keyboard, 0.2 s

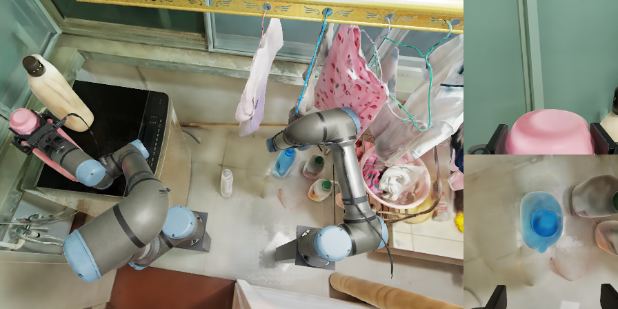R 359 1601 707, 10 99 -2, 88 -10 -47, 87. L -670 807 439, -81 -7 58, 58 5 81, 77. Camera 2103, 0 93 37, 100 0 0

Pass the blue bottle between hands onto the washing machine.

R> d20 f44 w21 i1 q1 j3 L> r1 x40
